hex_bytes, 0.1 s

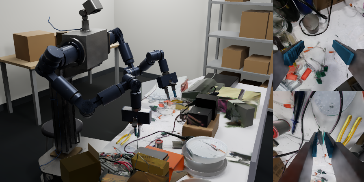R 6 814 1519, 4 100 9, -95 1 31, 15. L 245 747 1928, 27 92 -28, -72 0 -69, 63. Camera 884, 0 34 94, 100 0 0

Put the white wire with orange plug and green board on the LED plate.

8F988D7F17EE803671FFF800800800800800800519
